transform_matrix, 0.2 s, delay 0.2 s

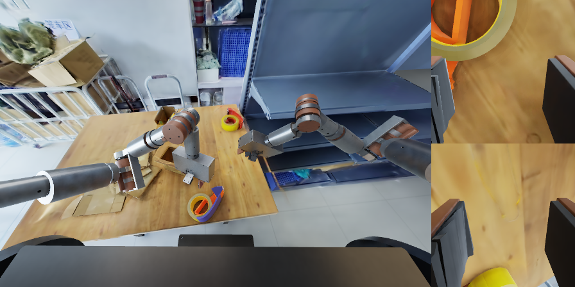R 510 -123 148, 27 45 -85, 0 88 47, 35. L 385 80 121, -24 3 -97, 43 90 -8, 40. Base. Head 0 52. Camera 156 -3 652, 63 1 -78, 0 -100 0
right matrix: -0.963 0.002 0.269 0.510 0.128 0.883 0.452 -0.123 -0.237 0.470 -0.850 0.148; gripper: 0.035
left matrix: -0.872 0.430 -0.236 0.385 0.436 0.900 0.029 0.080 0.225 -0.078 -0.971 0.121; gripper: 0.040
base: 0.000 0.000 0.000
head: 0.000 0.908

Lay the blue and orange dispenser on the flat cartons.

right matrix: -0.963 0.001 0.269 0.510 0.128 0.883 0.453 -0.123 -0.237 0.470 -0.850 0.148; gripper: 0.033
left matrix: -0.823 0.462 -0.331 0.346 0.430 0.887 0.171 0.094 0.373 -0.002 -0.928 0.104
